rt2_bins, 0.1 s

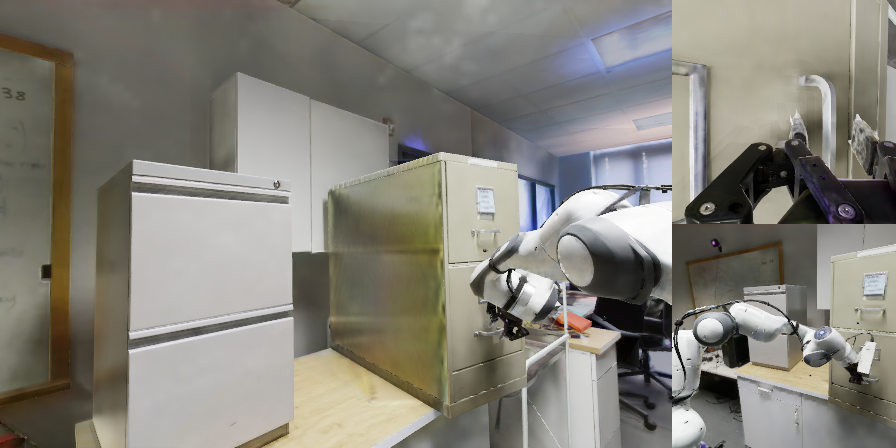R 495 582 227, 39 59 -71, -9 -74 -67, 37. Camera -516 56 522, 60 80 4, 80 -60 -2

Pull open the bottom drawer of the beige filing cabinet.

0 128 128 127 128 128 128 159
